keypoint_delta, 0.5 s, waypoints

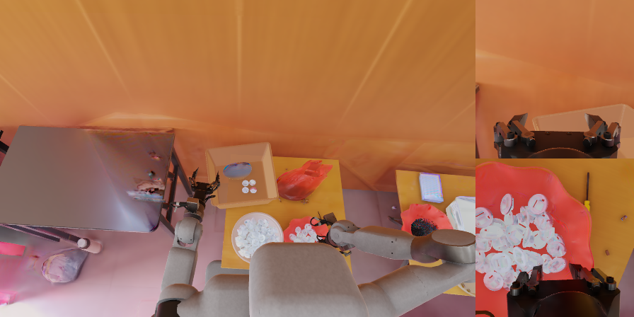R 385 1354 218, 0 100 1, 94 0 33, 41. L -136 1138 501, 17 27 95, 98 -3 -17, 88. Camera 1403, -1 90 44, 100 1 0

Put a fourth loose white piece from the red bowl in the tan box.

R500492500517500506485500495
